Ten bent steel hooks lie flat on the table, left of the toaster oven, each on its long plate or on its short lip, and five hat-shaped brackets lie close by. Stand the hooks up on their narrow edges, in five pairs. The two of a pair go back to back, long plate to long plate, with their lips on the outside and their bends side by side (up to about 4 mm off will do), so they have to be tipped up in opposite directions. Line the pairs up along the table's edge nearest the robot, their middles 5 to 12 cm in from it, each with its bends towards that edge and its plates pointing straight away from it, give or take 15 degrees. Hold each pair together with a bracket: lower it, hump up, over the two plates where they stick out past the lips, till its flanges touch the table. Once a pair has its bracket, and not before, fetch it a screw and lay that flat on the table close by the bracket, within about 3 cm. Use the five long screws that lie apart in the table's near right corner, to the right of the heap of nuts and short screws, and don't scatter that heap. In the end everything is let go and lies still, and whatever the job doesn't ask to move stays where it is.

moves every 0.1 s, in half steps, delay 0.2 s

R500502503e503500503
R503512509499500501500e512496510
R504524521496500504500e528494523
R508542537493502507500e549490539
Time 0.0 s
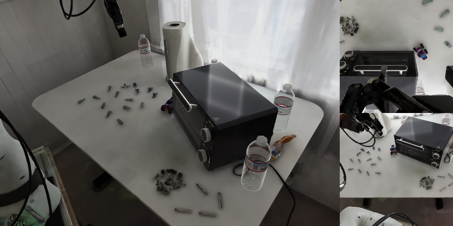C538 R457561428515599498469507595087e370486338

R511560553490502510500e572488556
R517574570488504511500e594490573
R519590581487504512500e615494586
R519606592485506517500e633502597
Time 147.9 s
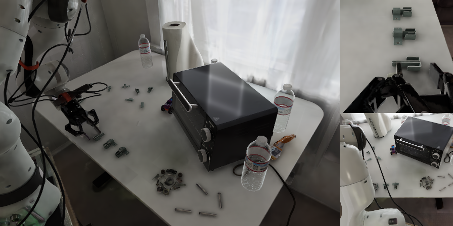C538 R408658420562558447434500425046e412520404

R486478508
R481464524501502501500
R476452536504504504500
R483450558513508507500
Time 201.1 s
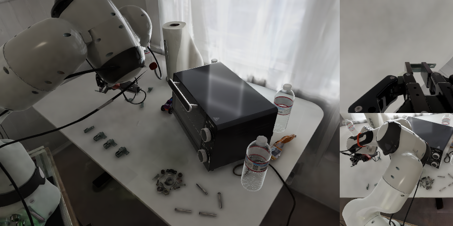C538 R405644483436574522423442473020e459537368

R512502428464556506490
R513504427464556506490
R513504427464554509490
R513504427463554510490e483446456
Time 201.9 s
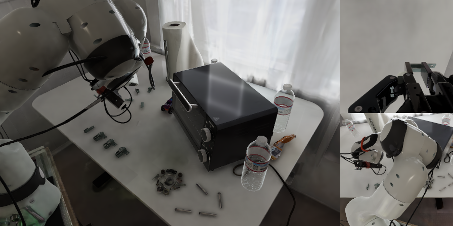C538 R407645467437571531435430528020e459529356

R507500432464552515490
R509500431463552516490
R509502431463552516490
R509502431464552517490
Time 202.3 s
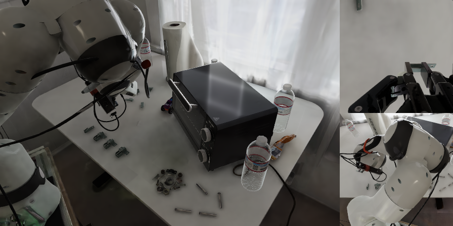C538 R407645461437569535450429549020e459527350

R509504431464550517490
R509504431463550519490
R507506432463550519490
R507506432461550520490
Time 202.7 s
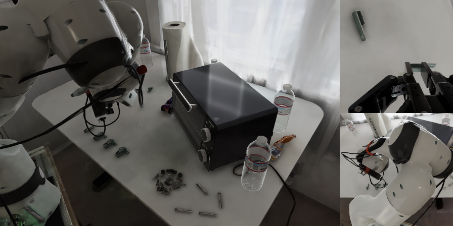C538 R407646453437567539471433568020e459525344

R507506432463550522490
R507506432461548523490e481476451
R509508431463548525490
R507508432463548525490
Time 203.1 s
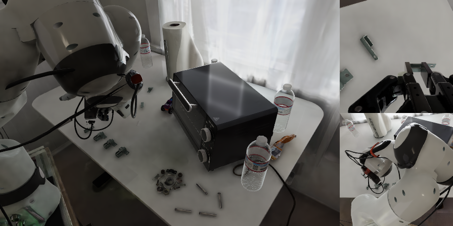C538 R407646446437564543496441581020e458524337

R506508434463548525490
R503508434463548527490
R503510434463546527490
R503510434461546529490
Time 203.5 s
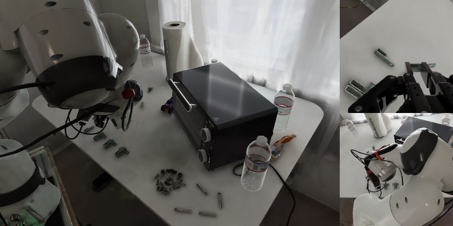C538 R408647437437561548524457587020e457524329

R505512432462544530490
R506514431461544532490
R499522432461542532490
R493528435461542534490
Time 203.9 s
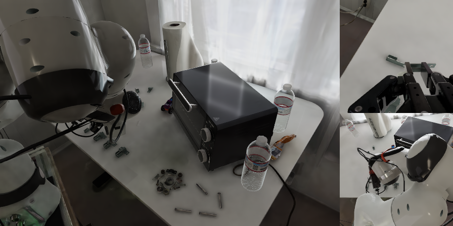C538 R408648431438559552545472585020e456524323

R484532452467532529490
R480534467473524521490
R482526481480516514490
R483524491484512510490
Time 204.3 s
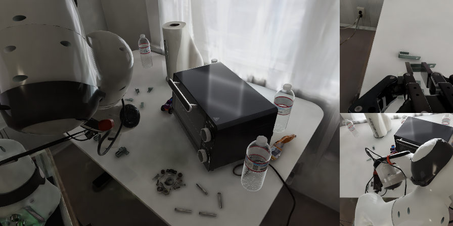C538 R408651424438557555561491578020e455525319

R486522497486508505490
R486522500487506504490
R486522502489506503490
R484522504490506501490
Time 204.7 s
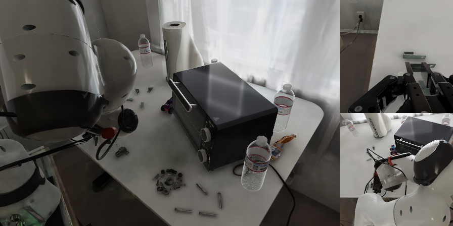C538 R405652423438556555564496576020e456528319

R486522505490506501490
R487522504490506501490e515514527
R492520500489506503490e511506526
R496518496490504501490
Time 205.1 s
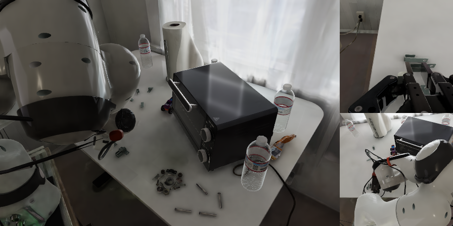C538 R403654425438556555565497576020e458530320

R503516494493502498490
R504514493493502498490
R503514492493502498490
R503514492493502498490
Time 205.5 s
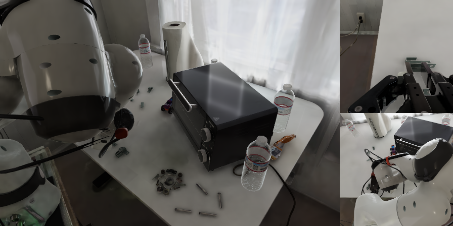C538 R402654426438556555565498576020e459531322

R503514492494502500490
R502510493
R502506496
hold
